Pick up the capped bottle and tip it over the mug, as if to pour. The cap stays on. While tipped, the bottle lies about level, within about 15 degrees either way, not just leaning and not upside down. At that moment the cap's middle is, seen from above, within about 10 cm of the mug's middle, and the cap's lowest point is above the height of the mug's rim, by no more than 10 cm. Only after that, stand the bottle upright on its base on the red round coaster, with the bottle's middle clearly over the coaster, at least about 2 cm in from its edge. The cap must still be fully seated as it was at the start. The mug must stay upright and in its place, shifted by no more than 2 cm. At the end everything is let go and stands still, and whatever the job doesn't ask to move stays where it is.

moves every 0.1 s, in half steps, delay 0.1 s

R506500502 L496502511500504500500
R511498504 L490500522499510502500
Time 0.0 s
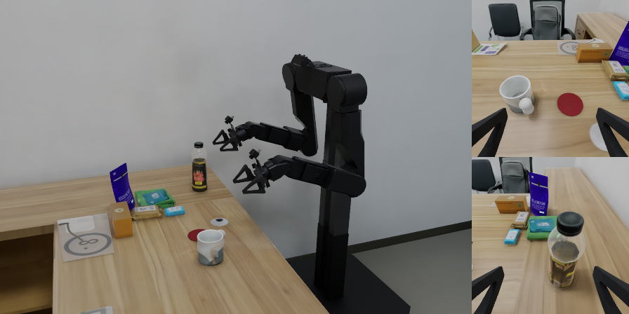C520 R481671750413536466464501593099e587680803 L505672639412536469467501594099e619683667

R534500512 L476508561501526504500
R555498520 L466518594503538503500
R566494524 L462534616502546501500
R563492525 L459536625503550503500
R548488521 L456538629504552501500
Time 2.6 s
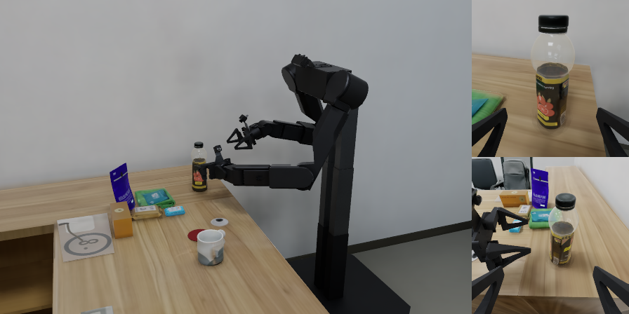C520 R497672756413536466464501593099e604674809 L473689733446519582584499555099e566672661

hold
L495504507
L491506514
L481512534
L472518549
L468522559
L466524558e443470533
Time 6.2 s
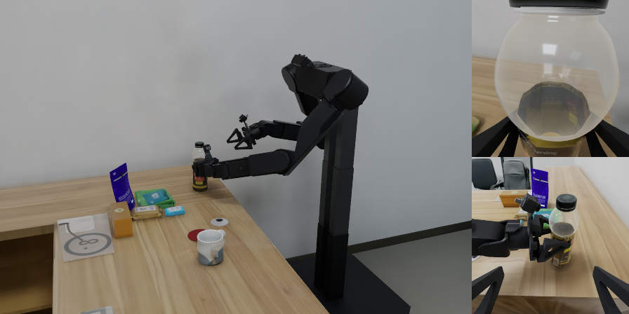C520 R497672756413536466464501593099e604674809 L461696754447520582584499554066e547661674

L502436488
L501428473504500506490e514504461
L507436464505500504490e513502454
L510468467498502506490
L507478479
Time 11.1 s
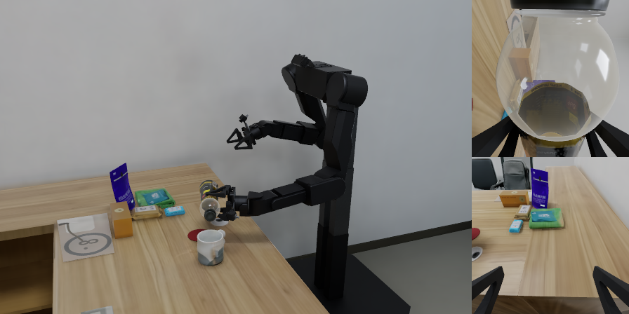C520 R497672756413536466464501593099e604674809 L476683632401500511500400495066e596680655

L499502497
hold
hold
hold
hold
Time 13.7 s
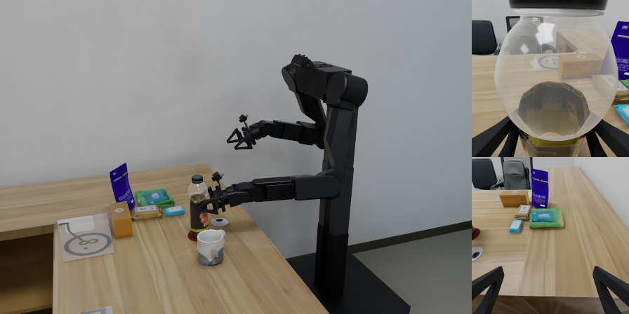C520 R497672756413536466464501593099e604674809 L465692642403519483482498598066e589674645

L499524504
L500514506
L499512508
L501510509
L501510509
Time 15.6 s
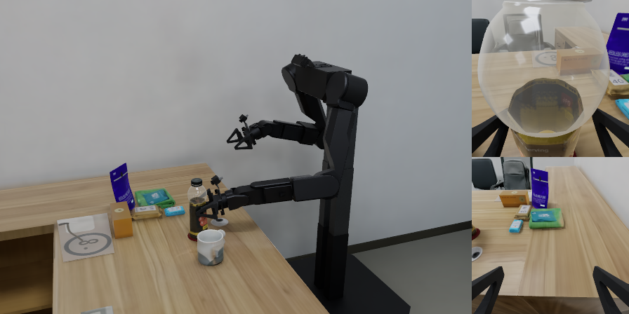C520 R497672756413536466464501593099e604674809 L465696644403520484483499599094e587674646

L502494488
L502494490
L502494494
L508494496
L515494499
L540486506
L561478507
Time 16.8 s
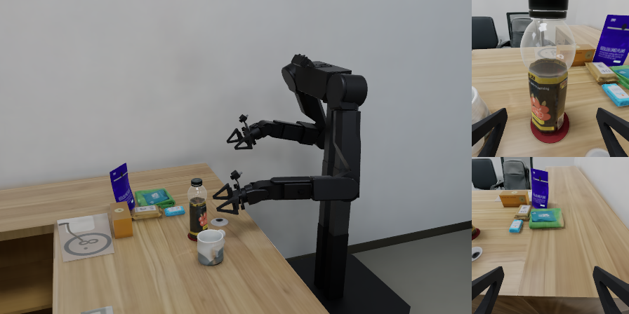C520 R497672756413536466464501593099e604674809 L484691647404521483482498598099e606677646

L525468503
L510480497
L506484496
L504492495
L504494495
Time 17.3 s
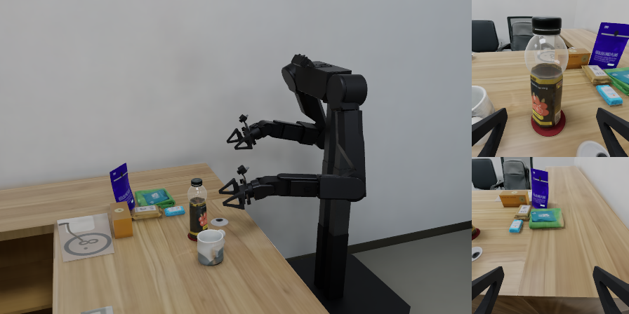C520 R497672756413536466464501593099e604674809 L489687648403520483483498598099e612677646

L504492495
L502492494
L502494494
hold
hold
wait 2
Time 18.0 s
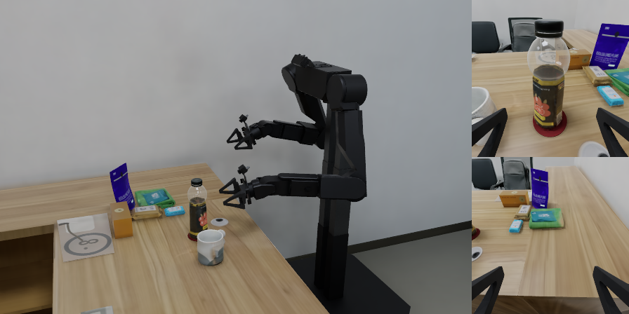C520 R497672756413536466464501593099e604674809 L489687648403519483482498598099e612677646

hold
hold
hold
hold
hold
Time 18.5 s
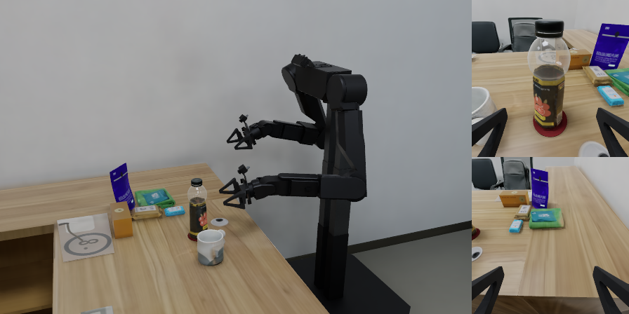C520 R497672756413536466464501593099e604674809 L489687647403519483482498598099e612677646

hold
hold
hold
hold
hold
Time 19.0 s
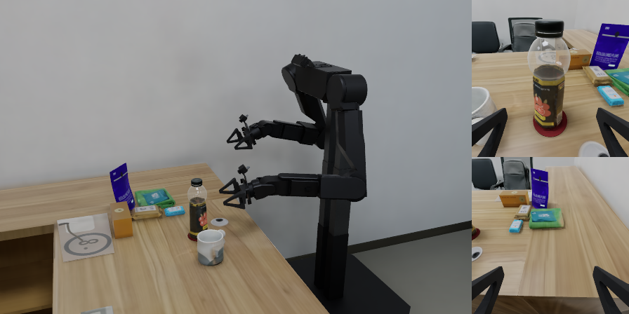C520 R497672756413536466464501593099e604674809 L489687647403519483482498598099e612677646

done
